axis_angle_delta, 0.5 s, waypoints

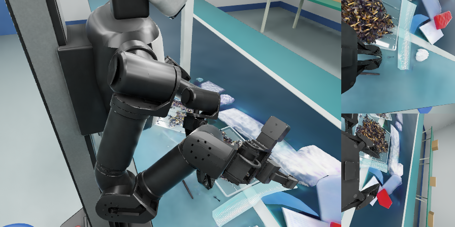R 372 -335 225, 77 21 -60, 27 -96 1, 92. L 228 -200 22, 10 -44 -89, -97 -24 1, 8. Camera -92 -696 812, 25 75 -61, 95 -32 0

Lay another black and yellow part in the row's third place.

left position: 0.3 0.0 -0.5; rotation: 0.66 -0.40 0.63 0.9; gripper: 0.0
